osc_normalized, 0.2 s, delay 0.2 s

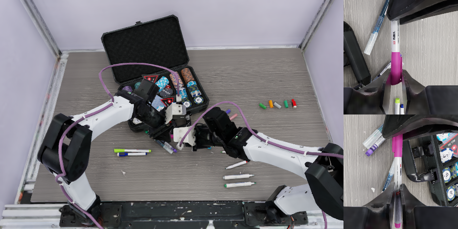R 248 -33 99, 33 71 -62, 88 1 47, 9. L 252 40 87, -15 -70 -70, -98 -1 22, 13. Camera -159 8 951, 50 2 -86, -1 -100 -3

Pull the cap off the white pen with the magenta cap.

[-0.005, -0.050, -0.047, -0.052, 0.025, -0.030, 1.00, -0.018, 0.120, -0.032, 0.057, 0.020, 0.019, 1.00]
